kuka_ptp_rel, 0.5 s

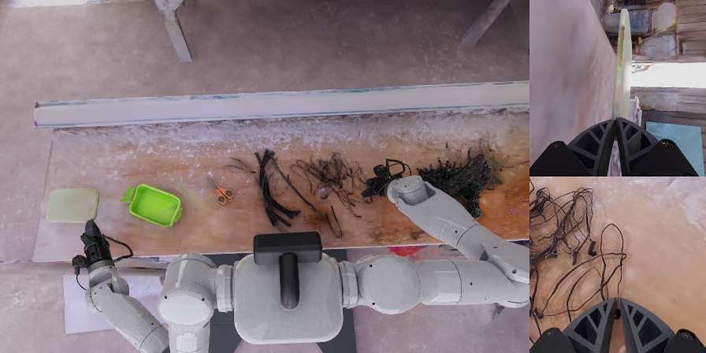R joints 5 3 -45 -114 72 25 -2, 344 -336 21, 45 22 -86, 44 -90 0, 5. L joints 132 -82 -144 -100 -123 26 2, 225 609 96, 88 41 -25, 22 10 97, 8. Camera -10 32 1239, 31 0 -95, -4 -100 -2

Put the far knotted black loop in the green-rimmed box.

R: PTP_REL {A1 1.88, A2 4.00, A3 3.21, A4 -2.99, A5 -1.28, A6 5.60, A7 1.93}
R: GRIP(0.0)
L: GRIP(0.0)
